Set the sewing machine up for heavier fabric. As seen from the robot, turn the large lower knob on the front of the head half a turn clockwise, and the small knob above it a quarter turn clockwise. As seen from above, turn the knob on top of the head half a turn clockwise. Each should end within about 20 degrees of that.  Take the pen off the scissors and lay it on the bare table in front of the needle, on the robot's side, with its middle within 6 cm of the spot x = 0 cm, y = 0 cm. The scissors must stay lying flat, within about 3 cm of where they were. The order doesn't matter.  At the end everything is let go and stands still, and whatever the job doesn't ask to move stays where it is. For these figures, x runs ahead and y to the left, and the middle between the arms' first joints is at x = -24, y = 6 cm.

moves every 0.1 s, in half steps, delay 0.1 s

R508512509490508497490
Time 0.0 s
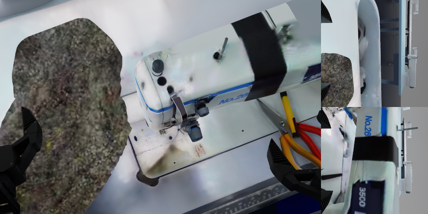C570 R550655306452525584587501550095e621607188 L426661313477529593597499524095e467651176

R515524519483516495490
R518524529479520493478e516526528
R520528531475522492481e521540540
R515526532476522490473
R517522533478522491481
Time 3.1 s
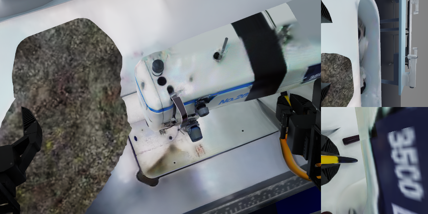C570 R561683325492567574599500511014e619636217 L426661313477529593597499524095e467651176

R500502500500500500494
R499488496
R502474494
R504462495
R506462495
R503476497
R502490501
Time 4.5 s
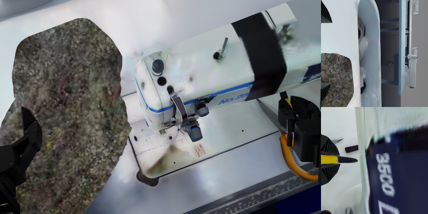C570 R558675320481566573597501524014e625630216 L426661313477529593597499524095e467651176

R454494425503446503490
R452496426503446503490
R445500428501444503490e559424546
R442504431503444503490e550442562
R434510437504446501490
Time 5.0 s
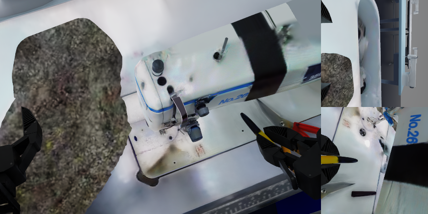C570 R544673302445562556573503568014e642610222 L426661313477529593597499524095e467651176

R426516437501446503490
R415512444505444506490
R414516448505444504490
R418520453505448504490
R425524460505452504490
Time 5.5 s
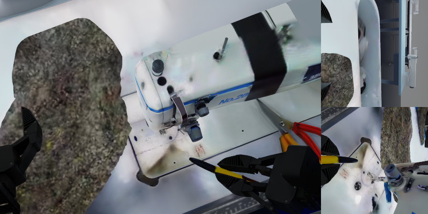C570 R523677287422558524531502595014e645610242 L426661313477529593597499524095e467651176

R453528475501470503490
R479528493502486501490
R492522498502492501490
R496514499
R498508499
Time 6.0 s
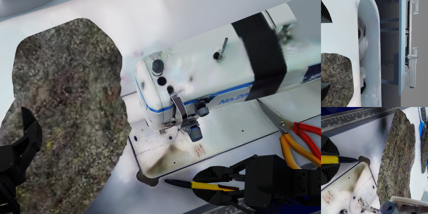C570 R515683282418557509511500599014e641618249 L426661313477529593597499524095e467651176

hold
R500498500500498500522
R500498500500498500522
R499498502500498500518
R500498500500500500508
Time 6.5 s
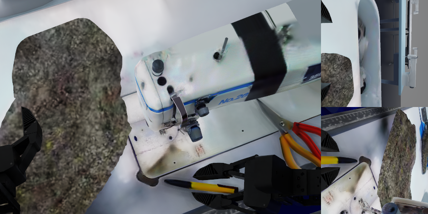C570 R515684282418557508510500600029e641618250 L426661313477529593597499524095e467651176

hold
hold
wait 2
R502482501509496497500
R504464501519492493500
R503446505537484489500
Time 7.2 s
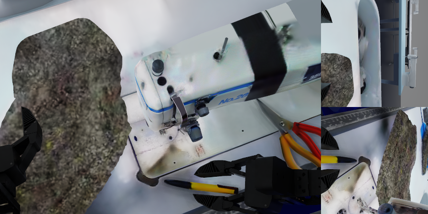C570 R516681282419558509508495600034e641617251 L426661313477529593597499524095e467651176

R504440508549480484500
R500446508551478485500
R500458508549478484500
R500468508549480484500
R498470508549480484500
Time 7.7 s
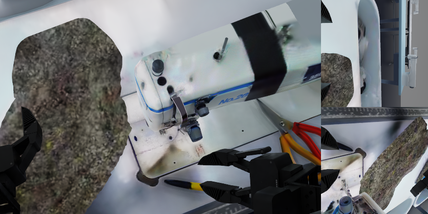C570 R517670287426563523487453587034e643610261 L426661313477529593597499524095e467651176

R498476506547478483500
R498478506547478483500
R500480506548480481505
R501482504548480481505
R500484506548480481505
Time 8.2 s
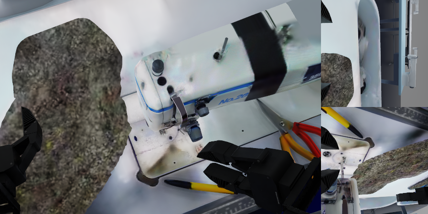C570 R517662291430559540463423551036e641612264 L426661313477529593597499524095e467651176

R500484508548480481500
R501482511550480482500
R503482511550478482500
R503484511550478480500
R502482515550480480500
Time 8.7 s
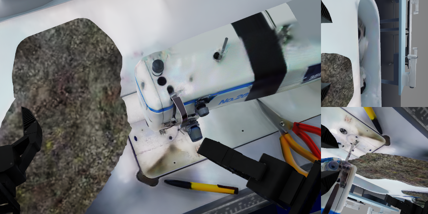C570 R517656294430549552444417504039e642611264 L426661313477529593597499524095e467651176

R501488511538484485500
R501490511531488489500
R502496507516494495500
R501500503
hold
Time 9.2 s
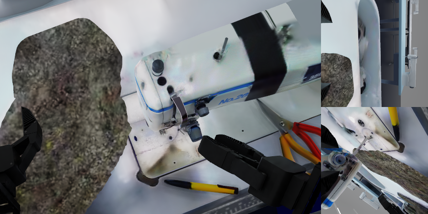C570 R518653296429541557437426476039e642609266 L426661313477529593597499524095e467651176

hold
R489506507
R481510513
R488506513
R490506512500500500496
R487508508
